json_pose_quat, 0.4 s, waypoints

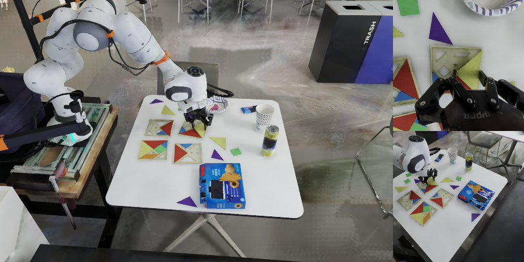R 576 95 22, 3 17 -99, 98 -18 0, 58. Camera 650 -979 920, -6 76 -65, 100 8 0
{"arm": {"position": [0.576, 0.095, 0.022], "rotation": [0.053, -0.767, -0.636, -0.067], "gripper": 0.058}}

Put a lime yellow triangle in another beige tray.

{"arm": {"position": [0.576, 0.096, 0.022], "rotation": [0.055, -0.772, -0.629, -0.066], "gripper": 0.074}}
